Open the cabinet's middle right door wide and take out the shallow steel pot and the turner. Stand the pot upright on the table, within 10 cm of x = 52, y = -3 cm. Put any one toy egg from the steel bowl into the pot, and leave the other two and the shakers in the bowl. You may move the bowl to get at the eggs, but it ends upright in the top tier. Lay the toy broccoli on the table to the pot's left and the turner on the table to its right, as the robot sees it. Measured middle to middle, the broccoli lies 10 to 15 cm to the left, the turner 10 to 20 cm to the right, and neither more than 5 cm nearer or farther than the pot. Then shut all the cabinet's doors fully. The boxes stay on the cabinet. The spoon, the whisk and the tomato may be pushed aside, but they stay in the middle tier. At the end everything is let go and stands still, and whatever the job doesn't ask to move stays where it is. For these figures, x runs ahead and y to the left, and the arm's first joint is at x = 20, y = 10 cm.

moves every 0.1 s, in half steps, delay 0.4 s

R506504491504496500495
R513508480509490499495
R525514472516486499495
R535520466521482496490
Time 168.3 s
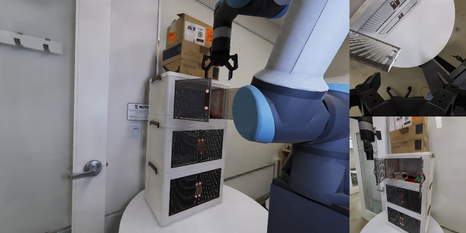C503 R545468400498600503597502477085

R553530471530478495500
R568538481538474493500
R581548513547474489500
R589558541555476486505
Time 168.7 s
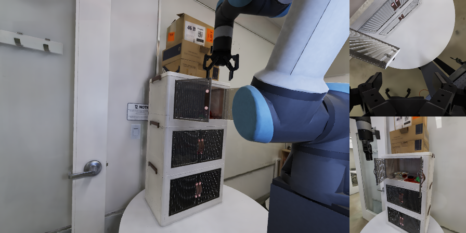C503 R546469398498600507598503481080

R584566584561478488505
R577570619566482489505
R556570645571484496505
R536570662571484500500
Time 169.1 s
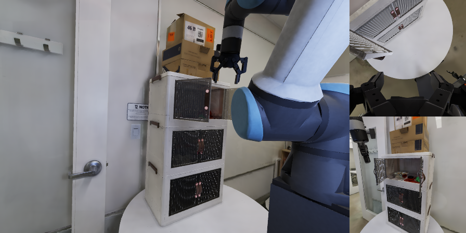C503 R555473398500597524600502492075

R511564656571484507500
R494558648569484511500
R481550623561484514500
R472542602555486515500
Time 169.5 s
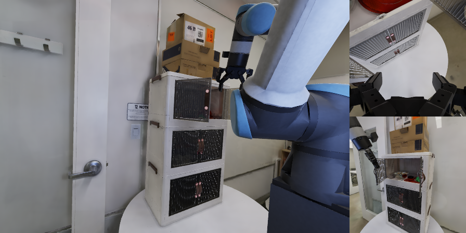C503 R563481413500587550600500500080

R472534576545488514500
R473528559536488513500
R479520542528492511500
R483516530520494509500
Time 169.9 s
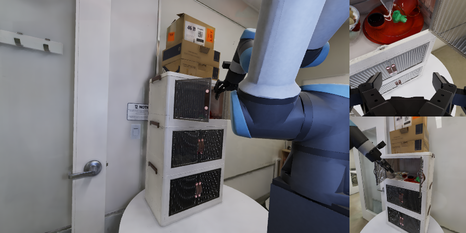C503 R562487431492569572600504507080

R489512516511496507500
R494510509505498504500
R497508502
R499508498
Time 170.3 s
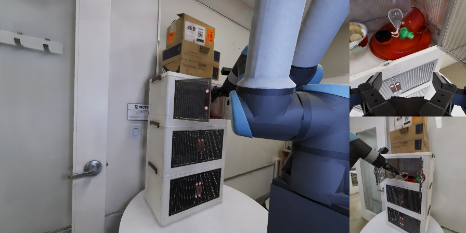C503 R559489439486557581599507512080

R499506498
R499506498
R499506498
R499504498
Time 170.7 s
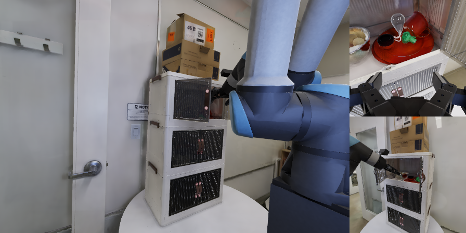C503 R559490440484554583599508513080

hold
hold
hold
hold
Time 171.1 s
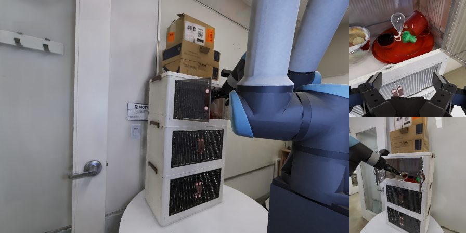C503 R559490440484555582599509513080

R500504514
R501506528502502503500
R498516565503504508500
R497524596505508511500
R492538637508512516500
R488550668510516520500
R481562684510522520500
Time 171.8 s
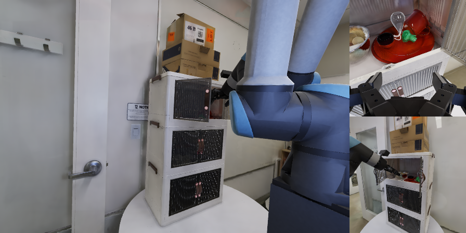C503 R558491441484555582599510513080

R476572690508526521500
R470576677500528519500
R466576663495528518500
R465558643484528515500
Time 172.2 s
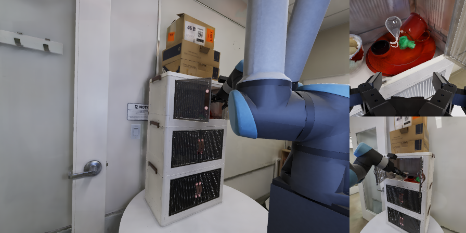C503 R558496458485551585598516508080

R463540625476528515500
R467518606472524513500
R471504589473520510500
R480510577480514506500
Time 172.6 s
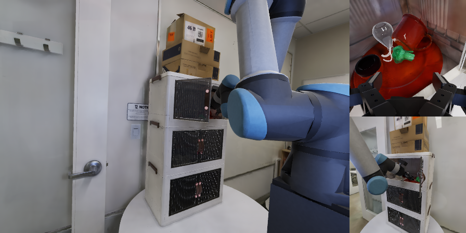C503 R554505479491551586597524496080

R486522568486508504500
R492534559493504500500
R495542553
R497542544
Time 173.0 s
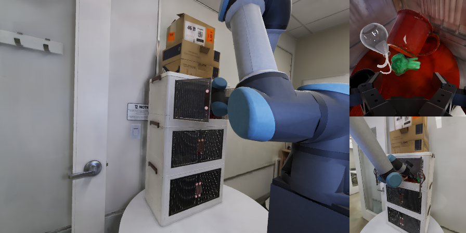C503 R551507491496560580595528484080

R498538539
R498526527
R498516520
R499508513
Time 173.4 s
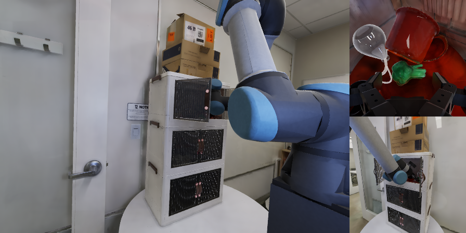C503 R550511498497562578594527481080

R498502508
R499500506
R498498504
R499498503
